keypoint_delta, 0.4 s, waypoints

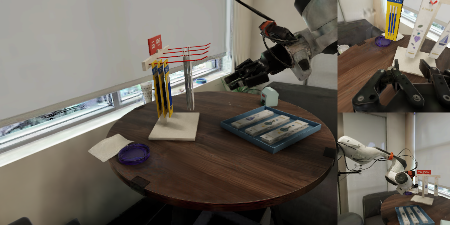R 170 204 660, -91 42 2, -3 -12 99, 47. Camera 386, -4 39 92, 100 9 0

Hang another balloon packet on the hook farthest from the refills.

R540498490593595494566594481
